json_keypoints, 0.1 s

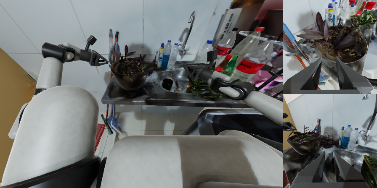R 515 -201 206, 82 57 -1, 57 -82 0, 24. L 590 287 199, 51 -71 -49, -81 -58 0, 38. Base. Camera 63 59 437, 70 0 -71, 0 -100 1
{"right": {"points": [415.8, -268.8, 207.1, 502.2, -182.6, 205.9, 527.2, -219.1, 205.9]}, "left": {"points": [529.1, 372.6, 257.4, 566.2, 270.2, 199.2, 613.8, 304.2, 199.1]}, "base": [0.0, 0.0, 0.000]}

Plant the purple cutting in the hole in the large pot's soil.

{"done": true}
